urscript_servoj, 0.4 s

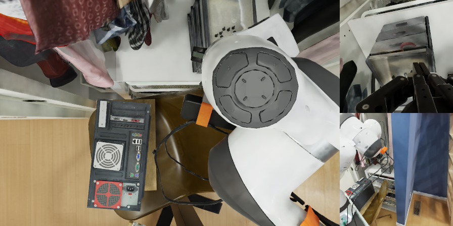R joints -55 46 88 -126 -79 120 64, 552 221 205, 36 -7 -93, -16 98 -14, 5. Camera 372 317 731, 5 -7 -100, 37 -93 8
servoj([-0.9525, 0.8090, 1.5340, -2.2061, -1.3750, 2.0952, 1.1196])
rq_move(240)

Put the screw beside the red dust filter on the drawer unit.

servoj([-0.8973, 0.8621, 1.4244, -2.0970, -1.4362, 2.1243, 1.0603])
rq_move(255)
